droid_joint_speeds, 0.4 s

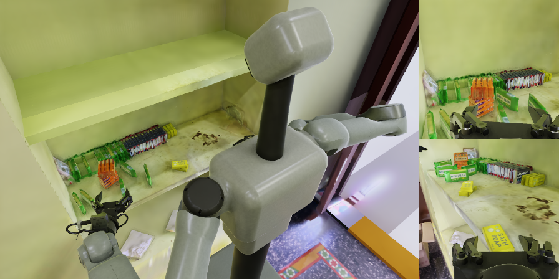R joints 41 -13 -109 116 55 11 -32, 370 -205 18, 48 78 -41, 85 -52 0, 74. L joints 134 -47 -87 -127 -57 4 27, 355 369 125, 89 -37 -27, -39 -92 0, 89. Camera -353 424 926, 62 -42 -66, -55 -83 0

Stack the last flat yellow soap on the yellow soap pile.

[0.00, 0.09, -0.06, -0.01, 0.01, 0.04, 0.09, 0.87, 0.00, 0.00, 0.00, 0.00, 0.00, 0.00, 0.00, 0.00]
